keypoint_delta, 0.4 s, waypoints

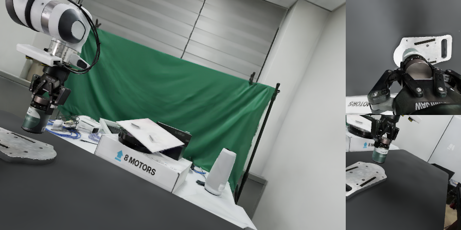R -399 158 645, -1 100 0, -97 -1 26, 63. Camera 327, 1 2 100, 93 -38 0

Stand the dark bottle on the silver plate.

R471523529465499510541501490
